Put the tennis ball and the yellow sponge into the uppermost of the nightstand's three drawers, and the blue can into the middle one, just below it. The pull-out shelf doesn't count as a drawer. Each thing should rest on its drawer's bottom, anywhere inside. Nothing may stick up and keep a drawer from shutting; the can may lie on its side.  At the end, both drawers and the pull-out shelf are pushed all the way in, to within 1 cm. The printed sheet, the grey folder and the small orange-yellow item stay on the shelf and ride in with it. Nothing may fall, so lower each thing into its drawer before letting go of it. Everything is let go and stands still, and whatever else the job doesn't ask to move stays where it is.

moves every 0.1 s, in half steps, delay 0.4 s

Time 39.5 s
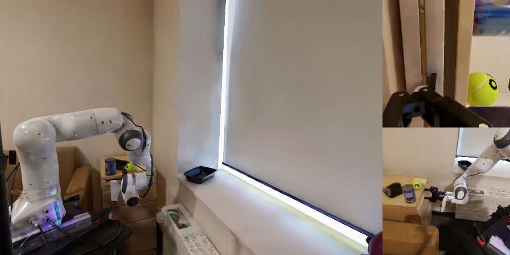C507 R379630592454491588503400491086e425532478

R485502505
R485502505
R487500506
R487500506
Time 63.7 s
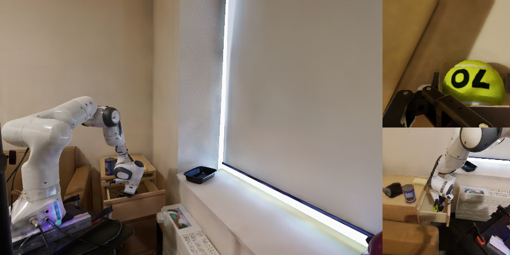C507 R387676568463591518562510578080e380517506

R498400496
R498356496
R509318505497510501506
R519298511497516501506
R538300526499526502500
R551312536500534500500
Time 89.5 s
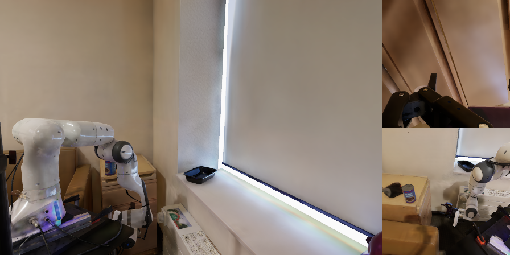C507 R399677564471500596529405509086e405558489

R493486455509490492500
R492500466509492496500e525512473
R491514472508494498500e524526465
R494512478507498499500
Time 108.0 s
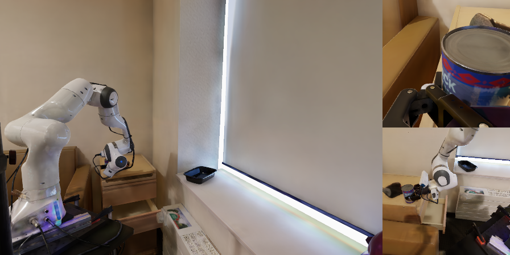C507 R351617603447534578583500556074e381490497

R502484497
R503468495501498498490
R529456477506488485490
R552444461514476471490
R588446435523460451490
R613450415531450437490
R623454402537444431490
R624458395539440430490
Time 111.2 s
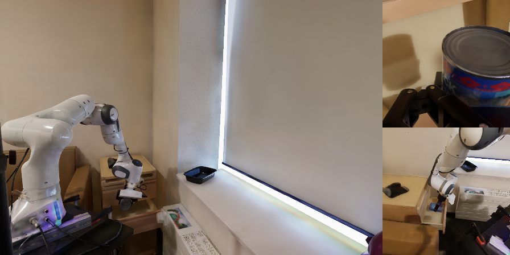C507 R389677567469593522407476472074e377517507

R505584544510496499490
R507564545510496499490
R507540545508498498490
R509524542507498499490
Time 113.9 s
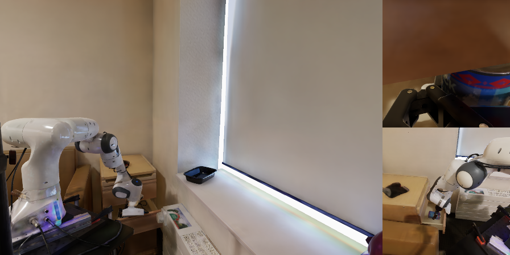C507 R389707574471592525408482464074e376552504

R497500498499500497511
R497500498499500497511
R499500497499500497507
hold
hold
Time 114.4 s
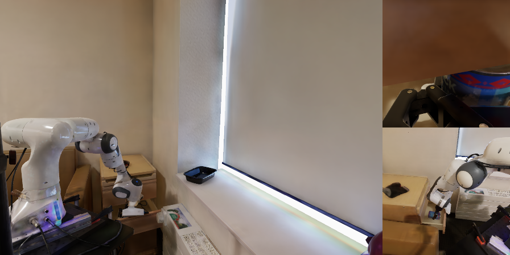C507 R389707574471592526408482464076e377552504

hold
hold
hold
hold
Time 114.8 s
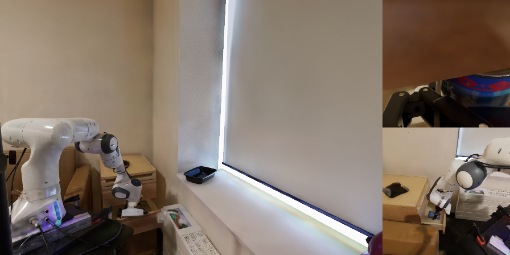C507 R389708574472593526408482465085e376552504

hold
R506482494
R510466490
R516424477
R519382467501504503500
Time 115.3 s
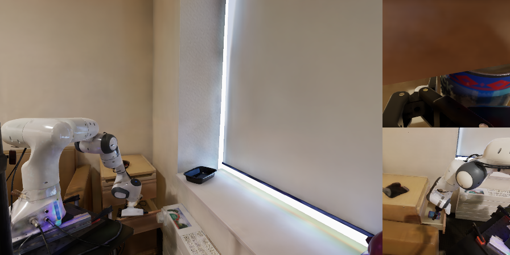C507 R389708574473593526408483464085e376552504

R511342453502512504500
R497314441506518506500
R500322410507520504500e584292478
R508338385507522504500
R537390358507522504500
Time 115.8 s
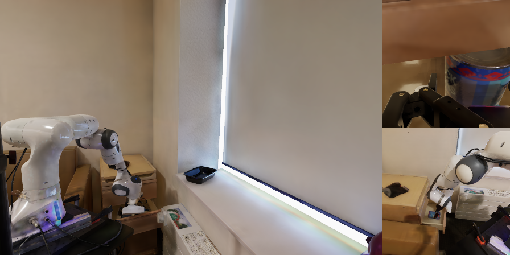C507 R392701572475594525408485464085e378544505

R563436345507522504500
R580482350508522502500
R581512365510522503500
R557556415512522502500e506530501
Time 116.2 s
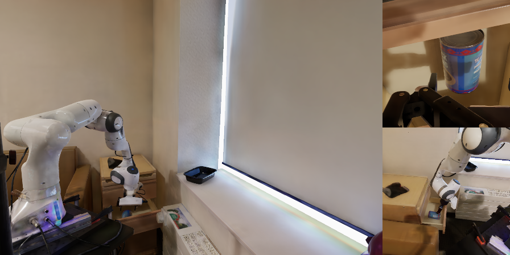C507 R395681562480593531404488474085e386522505

R534590460513522501500e470574524
R504614505513520498500
R484630532509516496500
R480614548507512495500e421622538
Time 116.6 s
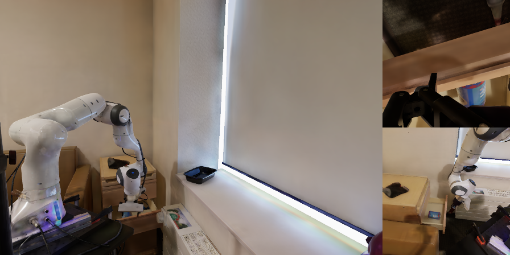C507 R408679539484593534402489485085e397514500

R487592550507508495500e423602530
R501558542506508497500
R507534536505506498500
R512516532507508499500
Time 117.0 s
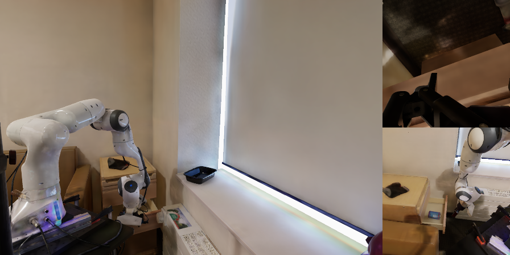C507 R410692534487591539401489494085e393523502

R516510525507508499500
R513508521506508501500
R510508519506508501500
R505508516505506503500
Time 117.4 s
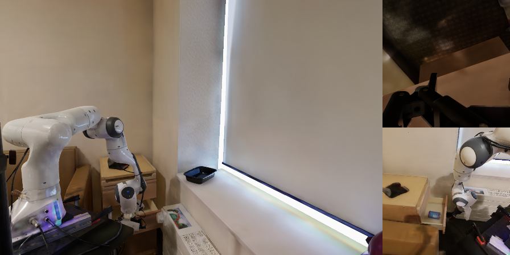C507 R407700537489591539401491494085e385532505

R501508510
R502506505
hold
hold
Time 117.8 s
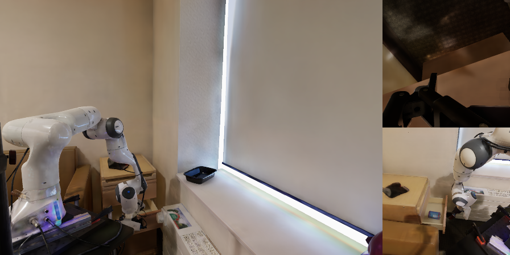C507 R409700539490591541400491496085e385533505

hold
hold
R498496499
R497496498
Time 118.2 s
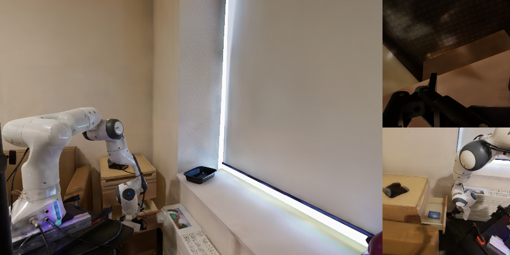C507 R409701539490590542400490497085e385535505

R496496500
R496496500
R496496500
R497496498
R497496498
R498496499
R498496499
R494496506
R492496514503500499500
R489498524
R486498533505500498500e462506511
R483498546507500499500e454510513
R480500551507498499500
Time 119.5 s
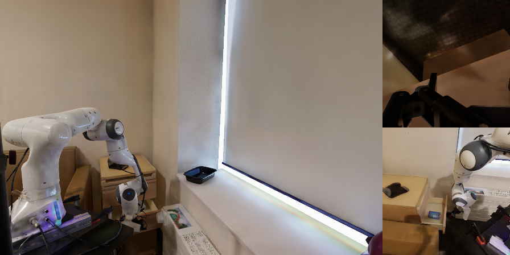C507 R409702540490590542401490498085e385535505

R467504574511500501500
R454506605517500503500
R441508632521502503500e438544508
R431510650523502504500e434554506
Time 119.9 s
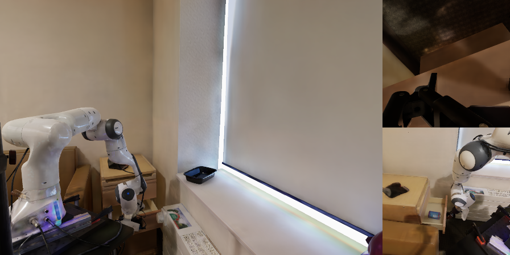C507 R407701543489589545401489497085e383535506

R427512656525502505500
R426512658524500507500
R435514643522500506500
R442516626520502505500
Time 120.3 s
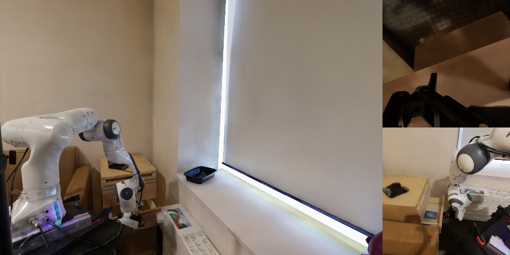C507 R402700553489586550401489496085e379537507

R455518603514502503500
R463520585508502502500
R472520565
R479518550
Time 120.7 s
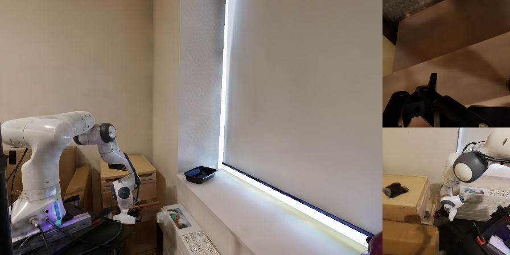C507 R392699573486580558401487494085e373542507

R483518538
R484518532
R484516528
R482516527
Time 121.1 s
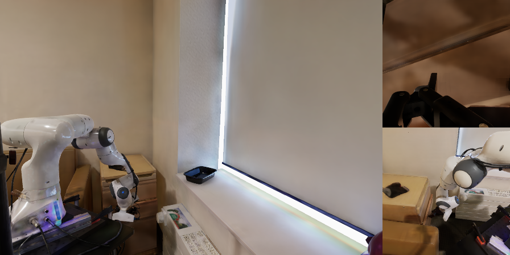C507 R388700583485577563401486494085e371547507

R482514524
R483514522
R485514519
R484514516
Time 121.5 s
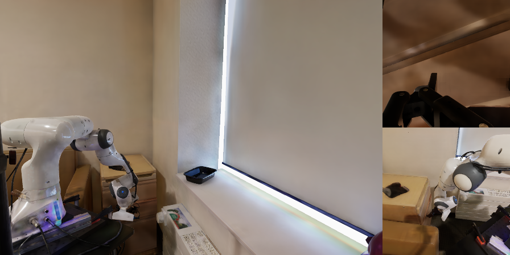C507 R387700586486576563401486495085e370549506

R486514513
R486514513
R487512511
R487512511
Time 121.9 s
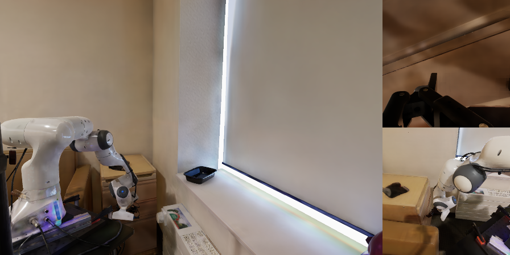C507 R387700588486576563401486495085e369550506

R485512510
R488508509
R491504508
R494500510
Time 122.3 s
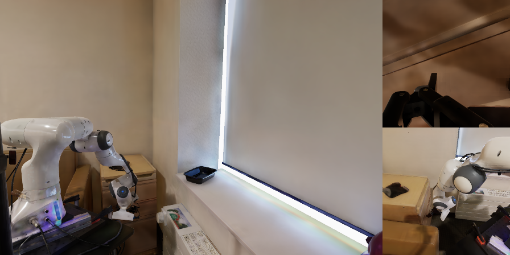C507 R386701588486577563401486495085e369551506

R497496510
R497494510
R497492510
R497492510
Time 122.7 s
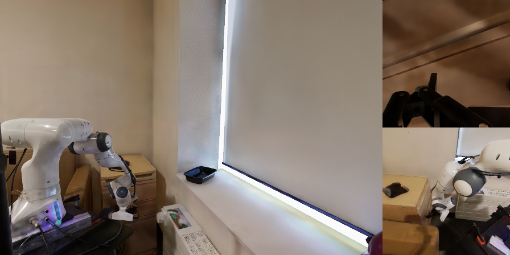C507 R385703588486578561401487495085e368553505

R497492510
R497492510
R497492510
R497492510
R504484498502502504500
R510476483502504505500
R527448449500508512500
R544418415497512517500
R557374392494516522500
R563336377492520526500
R549320381492518526500
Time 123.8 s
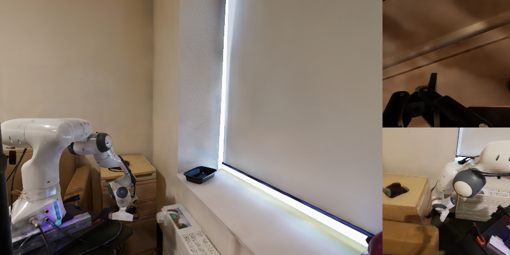C507 R385703588486578561401486495085e368552505

R529318383493516524500
R505348397494510519500
R491380407495506518500
R480420422495504513500
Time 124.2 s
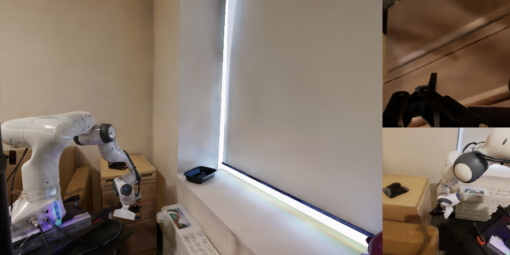C507 R393692581484577562402478502085e374539507

R477450434497502510500
R480468445498500508500
R486476451499500506500
R491476456
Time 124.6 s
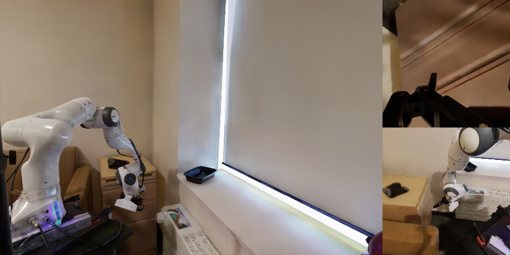C507 R399674574482577561405471508085e380519507

R493476459
R495478460
R495484460
R493496459
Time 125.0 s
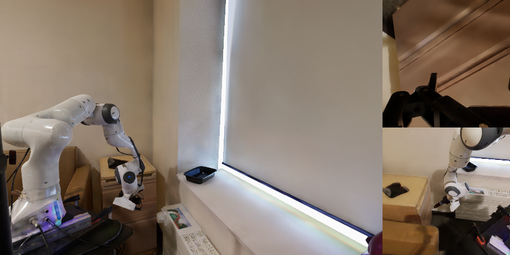C507 R397672571481577560405469509085e380514506

R491506463
R490512473
R494512487
R498510499
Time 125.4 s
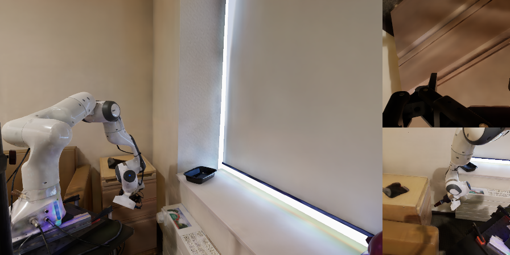C507 R397668570480576562406468509085e382511505

R502506505
R504506505
R506506506
R504506505
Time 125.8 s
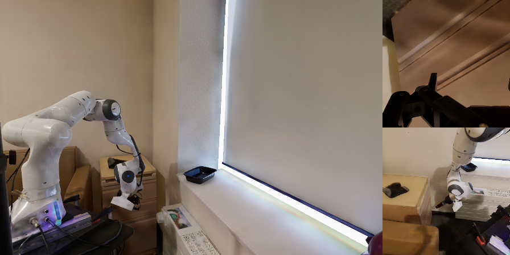C507 R396668565479577560406467509085e382509504

R504506505
R504506505
R504506505
R503508502
R503508499
R503508499
R501506498
R500504500
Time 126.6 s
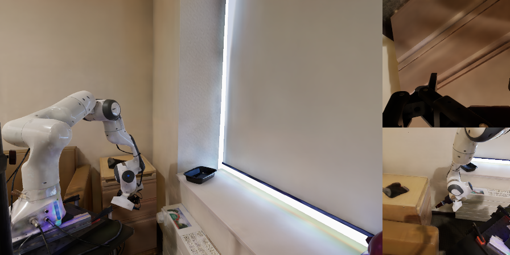C507 R396668566479577561406467509085e382509504

hold
hold
hold
hold
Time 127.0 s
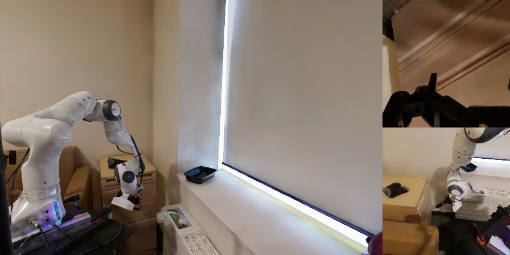C507 R396669566479577561406467509085e382510504

hold
hold
hold
hold
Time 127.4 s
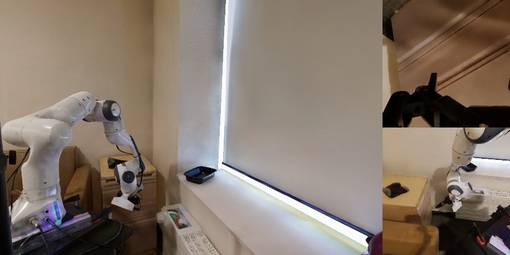C507 R396669566479577560406468509085e382510505

hold
hold
hold
hold
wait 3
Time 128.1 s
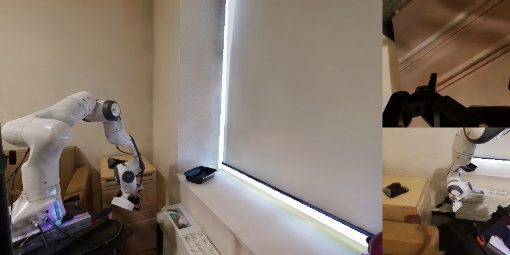C507 R396669566480577560406468509085e382510505

hold
hold
hold
hold
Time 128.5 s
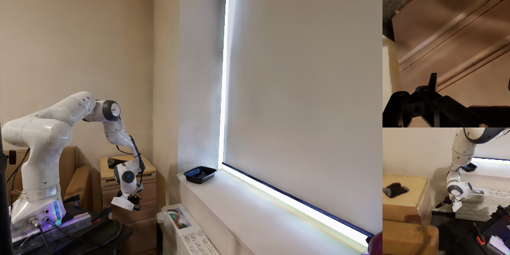C507 R396669566480577560406468509085e382510505

hold
